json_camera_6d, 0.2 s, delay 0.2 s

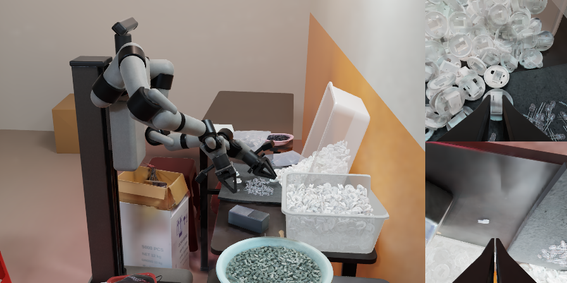R 75 171 1753, 41 91 9, 4 -12 99, 1. L 235 134 1914, 78 62 -9, -34 29 -89, 11. Camera 830, 0 -94 -34
{"right": {"position": [0.075, 0.171, 1.753], "rotation": [-0.912, 0.402, 0.083, 0.039, -0.118, 0.992], "gripper": 0.001}, "left": {"position": [0.235, 0.134, 1.914], "rotation": [0.528, -0.727, -0.439, -0.337, 0.295, -0.894], "gripper": 0.011}}

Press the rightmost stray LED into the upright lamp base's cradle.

{"right": {"position": [0.075, 0.171, 1.754], "rotation": [-0.912, 0.401, 0.083, 0.039, -0.116, 0.992], "gripper": 0.000}, "left": {"position": [0.209, 0.133, 1.907], "rotation": [0.527, -0.708, -0.470, -0.397, 0.284, -0.873], "gripper": 0.007}}
